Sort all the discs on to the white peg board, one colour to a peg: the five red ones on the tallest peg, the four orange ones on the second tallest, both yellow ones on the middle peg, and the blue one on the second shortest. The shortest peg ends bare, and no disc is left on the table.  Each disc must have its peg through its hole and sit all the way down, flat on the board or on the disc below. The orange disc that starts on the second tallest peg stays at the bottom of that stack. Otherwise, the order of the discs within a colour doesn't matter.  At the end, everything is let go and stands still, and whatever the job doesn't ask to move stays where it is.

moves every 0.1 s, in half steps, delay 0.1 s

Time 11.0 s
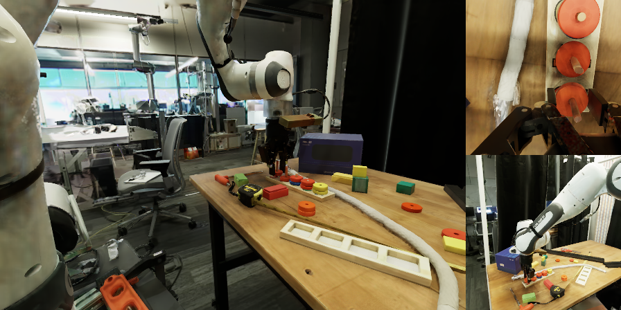C512 R534554426501600501416502446036e471431341

R493422490
R501424478
R508428467
R515462457
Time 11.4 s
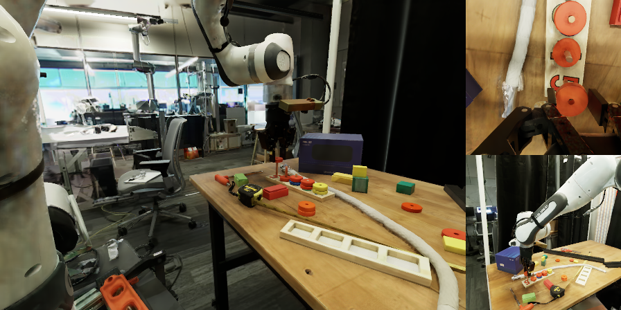C512 R534543425502600502415502447036e469427337

R519490453
R515514455
R512522463
R508520473
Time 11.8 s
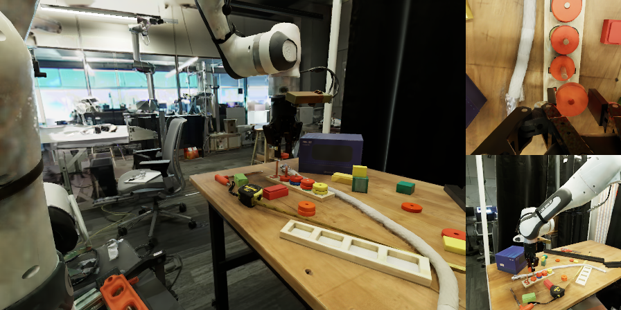C512 R537542418501600500415501447036e468425334

R507514484
R508514494
R506516498
R506518502
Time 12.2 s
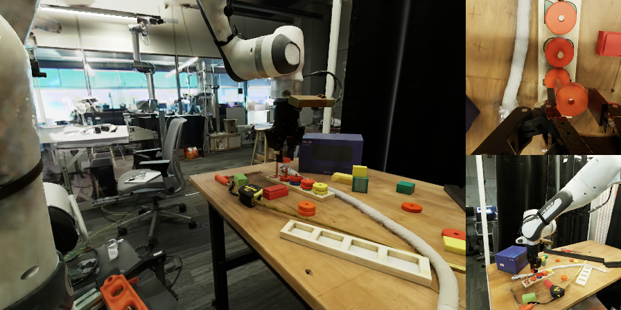C512 R537544416500600499415500447036e469425334

R508522504
R508520504
R510516505
R510514507
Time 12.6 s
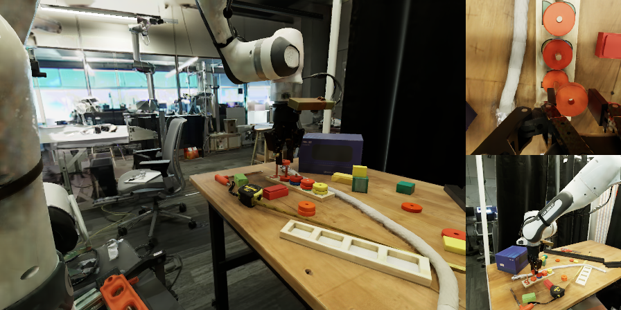C512 R537545415500600499415500447036e469425334

R510512507
R512512507
R512510507
R510510507
